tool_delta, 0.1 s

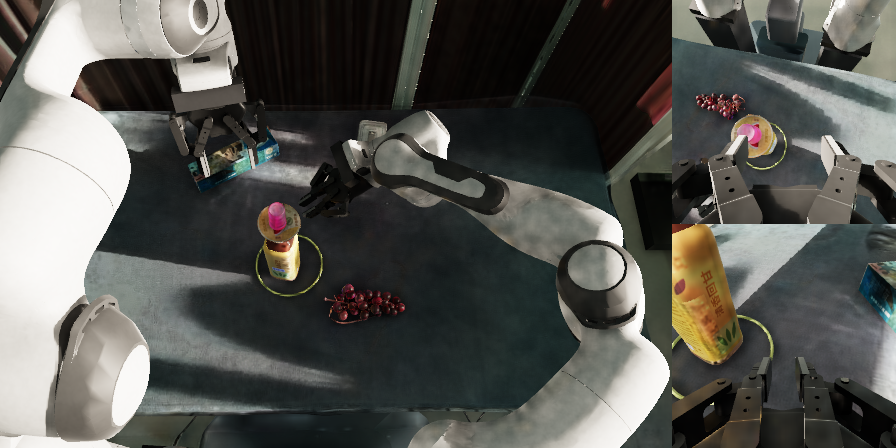R -42 1069 546, -77 59 -25, -31 0 95, 22. L -154 730 446, 9 89 -44, -98 -1 -22, 62. Camera 1142, 1 90 43, 100 -1 0

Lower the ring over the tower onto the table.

R506512489500504501499 L500500500500500500501
